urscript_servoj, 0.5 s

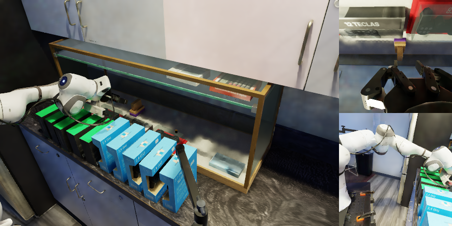R joints 42 74 -69 -89 85 160 -19, 813 -202 159, 63 -44 -64, 56 83 -2, 55. Camera -252 -552 793, 83 8 -56, 6 -100 -6
servoj([0.7273, 1.2905, -1.2035, -1.5508, 1.4882, 2.7904, -0.3317])
rq_move(97)

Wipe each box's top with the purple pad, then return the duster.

servoj([1.0624, 1.1233, -1.3331, -1.9386, 1.4577, 2.7794, -0.3686])
rq_move(95)
